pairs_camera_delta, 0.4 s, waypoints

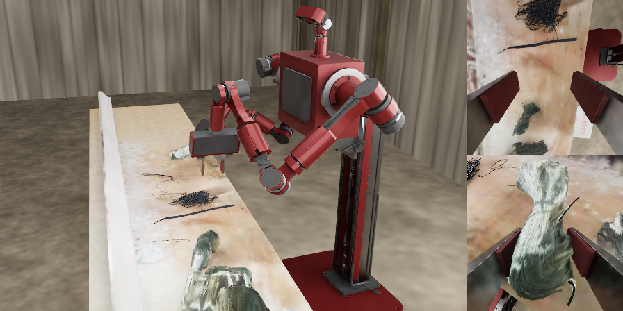R -159 -22 2357, -53 83 -21, -67 -25 70, 51. L -71 47 1747, -9 82 56, 95 -10 29, 62. Camera 855, 0 -94 -34

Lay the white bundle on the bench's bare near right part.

R: position x=-1 y=+8 z=+4 rotation rx=+0.0 ry=+0.0 rz=-0.2 grip=-42 | L: position x=+0 y=+0 z=+0 rotation rx=-0.5 ry=+0.0 rz=-0.3 grip=-2
